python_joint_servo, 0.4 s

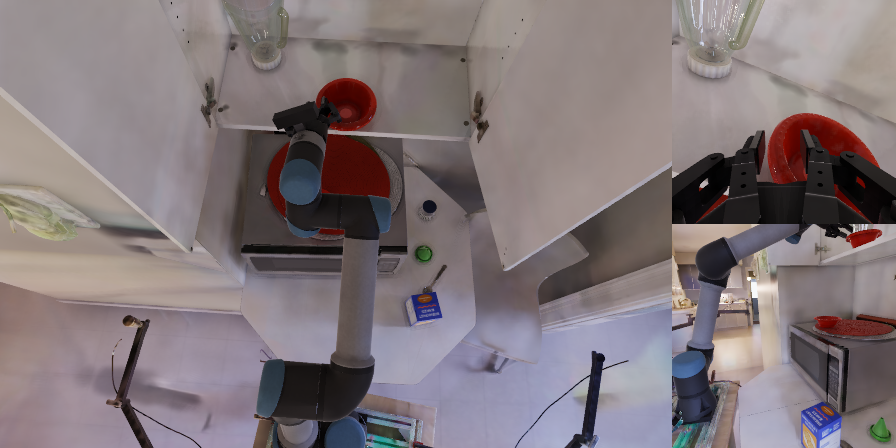R joints -174 -72 48 -133 -90 -23, 734 215 790, 92 9 -38, 24 -90 36, 32. Camera 140 55 1596, 36 7 -93, 19 -98 0
arm.servo_j([-3.030, -1.260, 0.837, -2.326, -1.579, -0.396])
arm.gripper.move(0.032)

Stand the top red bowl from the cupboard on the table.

arm.servo_j([-3.027, -1.253, 0.839, -2.334, -1.582, -0.394])
